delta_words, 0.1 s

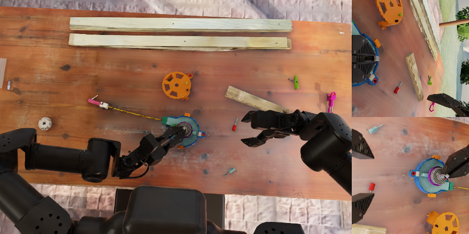R 242 992 181, -42 91 3, 7 0 100, 62. L 17 1038 186, 67 49 56, 64 1 -77, 9. Camera 1122, 0 97 23, 100 0 0

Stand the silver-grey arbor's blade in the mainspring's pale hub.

R right 0 tipaway 0 open 1 L right 0 tipaway 0 open 13
